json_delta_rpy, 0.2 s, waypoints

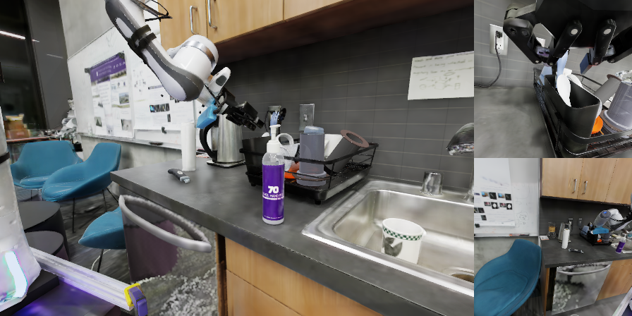R 565 -334 195, 49 -64 -59, -66 -72 22, 50. Camera -172 -570 240, 90 38 -19, 38 -92 -3

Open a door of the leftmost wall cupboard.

{"arm": {"position": {"x": -22.2, "y": 50.1, "z": 62.7}, "rotation": {"roll": -1.0, "pitch": -1.2, "yaw": 0.5}}}
